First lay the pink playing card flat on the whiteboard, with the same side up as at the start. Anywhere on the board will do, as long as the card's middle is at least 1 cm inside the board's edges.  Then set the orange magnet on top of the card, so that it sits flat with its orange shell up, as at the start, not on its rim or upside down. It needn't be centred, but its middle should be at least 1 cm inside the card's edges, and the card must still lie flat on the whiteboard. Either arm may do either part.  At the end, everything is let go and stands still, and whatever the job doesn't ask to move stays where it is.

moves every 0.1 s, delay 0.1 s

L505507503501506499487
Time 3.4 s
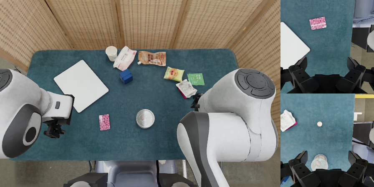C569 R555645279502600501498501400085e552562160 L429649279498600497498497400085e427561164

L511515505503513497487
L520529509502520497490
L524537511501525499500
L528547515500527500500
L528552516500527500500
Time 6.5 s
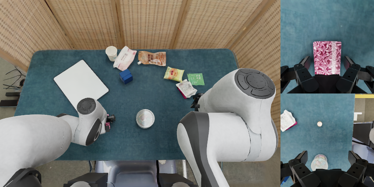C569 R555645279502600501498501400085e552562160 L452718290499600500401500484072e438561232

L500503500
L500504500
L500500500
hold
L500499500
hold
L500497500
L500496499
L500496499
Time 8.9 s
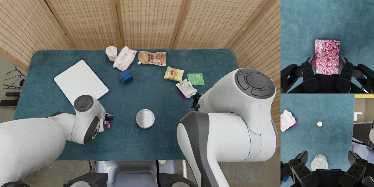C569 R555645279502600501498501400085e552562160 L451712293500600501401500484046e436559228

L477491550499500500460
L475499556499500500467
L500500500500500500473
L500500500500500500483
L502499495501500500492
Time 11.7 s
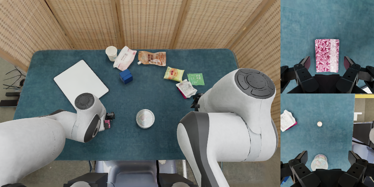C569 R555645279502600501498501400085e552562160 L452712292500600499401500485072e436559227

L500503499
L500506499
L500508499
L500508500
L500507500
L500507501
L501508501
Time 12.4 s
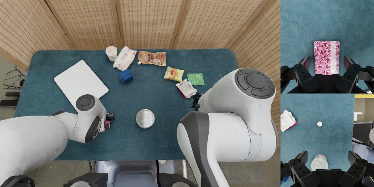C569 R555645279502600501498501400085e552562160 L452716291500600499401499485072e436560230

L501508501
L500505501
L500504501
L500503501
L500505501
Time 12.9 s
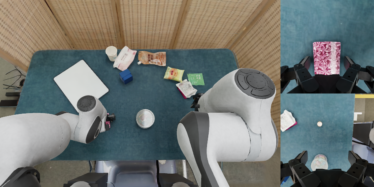C569 R555645279502600501498501400085e552562160 L452718291500600499401499485072e437561232

L500505501
L500505501
L500505501
L500500500
hold
L500499500
hold
L500498499
L500497499
L500497499
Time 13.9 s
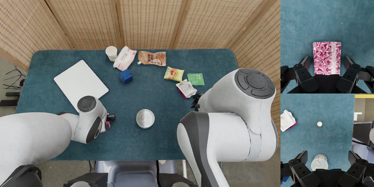C569 R555645279502600501498501400085e552562160 L452718291500600499401499485072e437562232

hold
hold
hold
L500500500500500500460
L500500500500500500460
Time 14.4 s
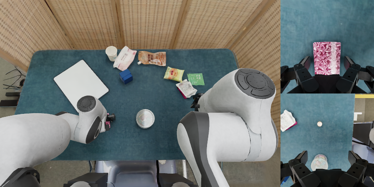C569 R555645279502600501498501400085e552562160 L452718291500600499401499485070e437561232

L500500500500500500460
L500500500500500500460
L498501499500500500460
L499501500500500500460
L499501500500500500460
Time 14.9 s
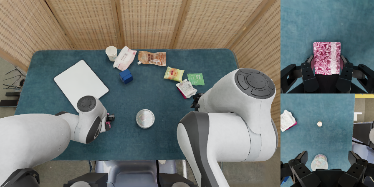C569 R555645279502600501498501400085e552562160 L453717291500600499401500485053e437561231

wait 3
L498496501
L498490503
L492483514
L489480524
L480488539
L477495547
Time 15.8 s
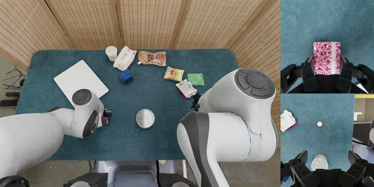C569 R555645279502600501498501400085e552562160 L448711300500600499401500485053e434561231

L476501552
L477502552
L478501550
L477501551
L480503544
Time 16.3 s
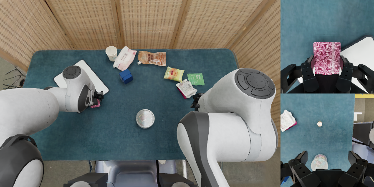C569 R555645279502600501498501400085e552562160 L436711323500600499401499485053e432566242

L485505536
L491508523
L494509517
L497508509
L499507506
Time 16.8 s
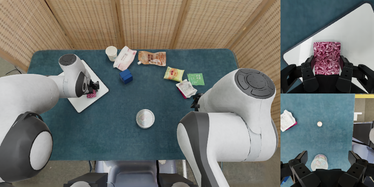C569 R555645279502600501498501400085e552562160 L429715337500600499401499485053e430573251

L501504503
L501503503
L501502502
L501502502
L501502502
L501502502
L501502502
L501502502
L501502502
L501502502
R504508503500499501461 L501501502500500500533
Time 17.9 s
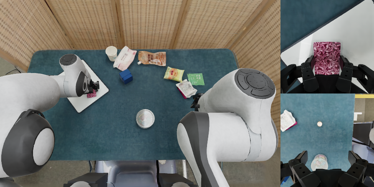C569 R555645279502600501498501400085e552561161 L429716338500600499401499485053e430575253

R507517505499498502461 L501500502500500500533
R514533510499497502465 L500493502500500500533
R518542514500497501475 L500484502500500500525
R521552516500497500484 L494469501500500500516
R521558515500496500494 L489460500500501500508
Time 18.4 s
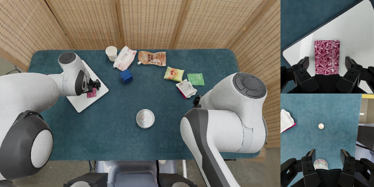C569 R560658283500600500502500400049e553558170 L428712338500600499401500484081e430573251

R519562515500496499500 L475455498
R518562514501497499500 L466455497
R514562512501497500500 L457459497
R513563511501496500500 L455464498
R509557508500496500500 L453470499
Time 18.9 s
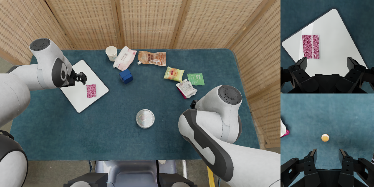C569 R570694289500600500509500400046e556554201 L410689337500600499401500485085e424565239

R505549506500496500500 L450473499
R502535504500497501500 L448475498
R501527503501497501500 L447477498
R500517502 L454482499
R499511502500498500500 L460485500
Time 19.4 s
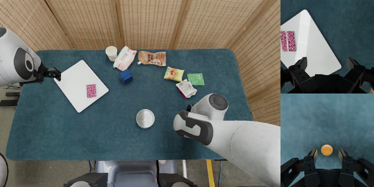C569 R571712290500600500515500401046e557558223 L382677336500600499401499485085e419563235

R500504501 L474491502
L483494502
L494498501
L499499501
hold
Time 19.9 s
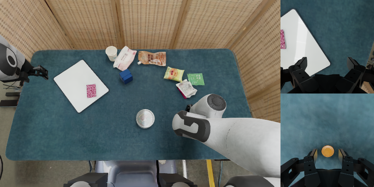C569 R571713291500600500516500401046e557559226 L374674336500600499401499485085e416564236

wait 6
R499503500
R498506499
R497507499
R498507500
R500506500
R501505500
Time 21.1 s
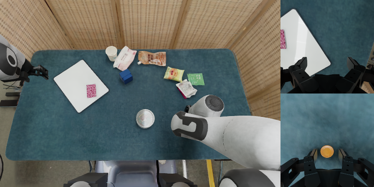C569 R570716290500600499516499401046e557560228 L374674336500600499401500485085e416564236

R500504501
R499503501
R499504501
R501504500
R500500500
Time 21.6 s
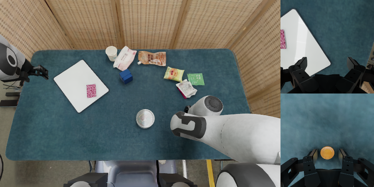C569 R570717290500600500516500401046e557561230 L374674336500600499401500485085e416564236

hold
R500499500
hold
R500499500500500500460
R500498499500500500460
R500499498500500500460
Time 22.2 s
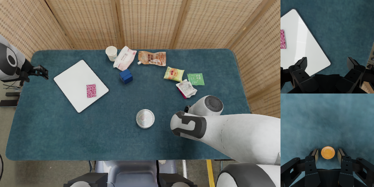C569 R570717291500600500516500401037e557561230 L374674336500600499401500485085e416564236

R500500497499500500467
R500500498500500500473
R500500499500500500473
R500501499500500500473
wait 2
R499494499
R499487500
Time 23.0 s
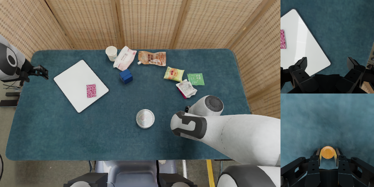C569 R570716290500600500516500401027e557560228 L374674336500600499401500485085e416564236

R490475508
R481468515
R462476527
R451487534
R444498539
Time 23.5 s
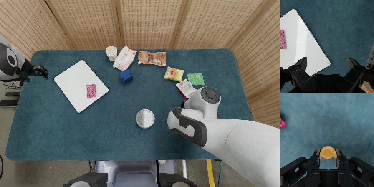C569 R560705297499600500516500401027e554558221 L374674336500600499401500485085e416564236

R445501537
R446499534
R444499533
R441499531
R442499530
